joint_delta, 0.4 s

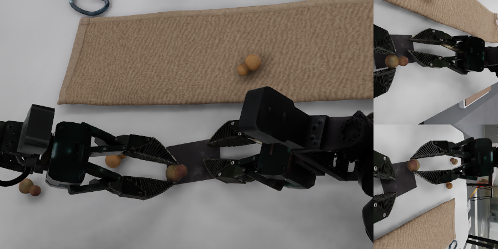R joints -19 -22 45 -80 -9 2 44, 396 88 10, 13 90 -41, 99 -14 1, 20. L joints -35 64 -68 -98 26 -2 -41, 360 142 26, 6 -75 -66, -100 -3 -6, 23. Camera 149 -211 710, 35 41 -84, 14 -91 -39

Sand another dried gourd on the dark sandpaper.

R502499503503503506498499 L420490475376388697457477
